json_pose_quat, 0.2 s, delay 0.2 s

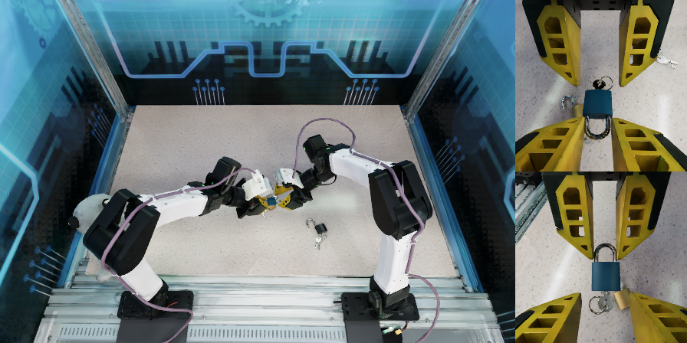R 292 -41 93, -23 75 -62, 96 26 -4, 36. L 279 11 96, 19 -75 -64, -96 -26 3, 20. Camera -166 19 938, 55 1 -83, 1 -100 -1
{"right": {"position": [0.292, -0.041, 0.093], "rotation": [0.358, -0.552, -0.710, -0.252], "gripper": 0.036}, "left": {"position": [0.279, 0.011, 0.096], "rotation": [0.267, 0.723, -0.544, 0.330], "gripper": 0.020}}

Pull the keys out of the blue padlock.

{"right": {"position": [0.291, -0.042, 0.089], "rotation": [0.361, -0.554, -0.707, -0.251]}, "left": {"gripper": 0.000}}
